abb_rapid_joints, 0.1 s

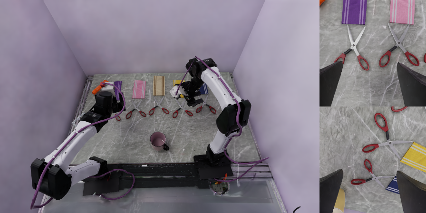R joints 14 96 99 -90 -20 -98, 291 -204 209, -4 34 -94, 92 37 10, 87. L joints -26 62 49 -19 -20 -12, 319 207 200, 87 -4 -50, -4 -100 0, 88. Camera -203 -2 923, 55 -4 -84, -11 -99 -2
T_ROB_R: MoveAbsJ [14.5,96.3,98.8,-90.1,-19.7,-97.6], vmax, fine, tool0;
T_ROB_R: g_MoveTo 87.5;
T_ROB_L: MoveAbsJ [-25.6,62.5,48.5,-19.0,-20.4,-12.3], vmax, fine, tool0;
T_ROB_L: g_MoveTo 88.0;

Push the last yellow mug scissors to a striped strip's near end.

Stop;
